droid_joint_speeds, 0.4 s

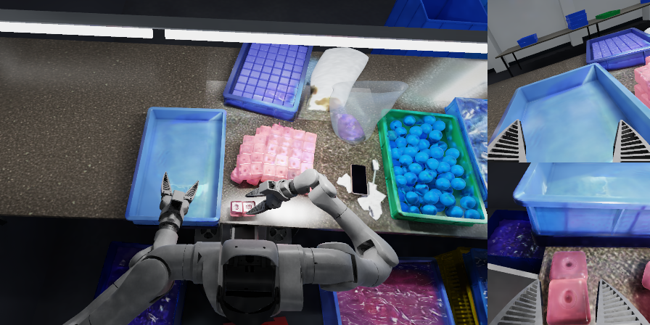R joints -83 -52 -21 -133 6 -41 68, 321 -13 81, -3 68 -73, 100 4 -1, 70. L joints 168 45 -24 -164 -27 19 34, 368 262 222, 93 0 -36, -12 -95 -30, 119. Camera -124 24 1289, 47 -1 -88, 2 -100 2

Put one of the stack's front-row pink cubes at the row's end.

[0.05, -0.05, -0.04, 0.00, 0.04, -0.01, -0.04, 0.40, 0.00, 0.00, 0.00, 0.00, 0.00, 0.00, 0.00, 0.01]
